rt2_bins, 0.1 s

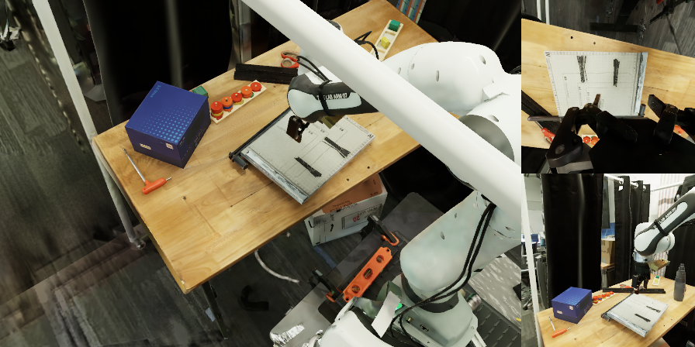R 460 -65 202, -2 1 -100, -5 100 1, 81. Camera -41 552 1234, 40 -36 -84, -67 -74 -1

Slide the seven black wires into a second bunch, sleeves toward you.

0 128 128 128 128 128 128 0
